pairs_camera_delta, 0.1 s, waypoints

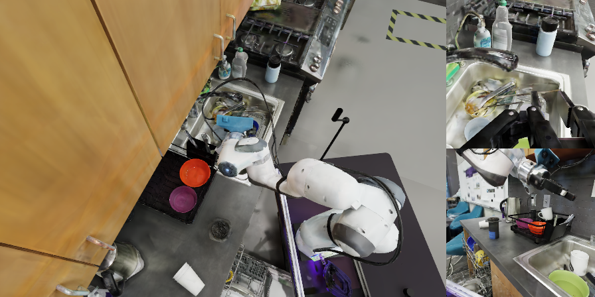R 84 -123 1224, 20 -58 79, 98 12 -17, 26. Camera 1445, 0 -46 -89

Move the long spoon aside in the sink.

position x=+1 y=+0 z=-4 rotation rx=-1.3 ry=-1.3 rz=-0.2 grip=+1
